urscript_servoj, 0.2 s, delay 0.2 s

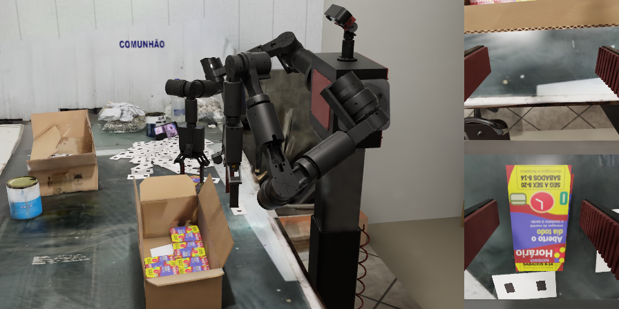R joints -34 63 52 -83 61 101 -8, 464 -164 50, 1 1 -100, 92 -39 1, 70. L joints 36 53 -90 -110 -79 143 -68, 375 474 254, 1 1 -100, 1 -100 -1, 86. Camera 506 1777 862, -10 -93 -34, -99 10 0
servoj([-0.5893, 1.1032, 0.9162, -1.4411, 1.0615, 1.7699, -0.1419]) # right
rq_move(48) # right
servoj([0.6240, 0.9319, -1.5743, -1.9198, -1.3715, 2.4973, -1.1912]) # left
rq_move(0) # left

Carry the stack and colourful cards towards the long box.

servoj([-0.6059, 1.1012, 0.9140, -1.4447, 1.0543, 1.7549, -0.1453]) # right
rq_move(31) # right
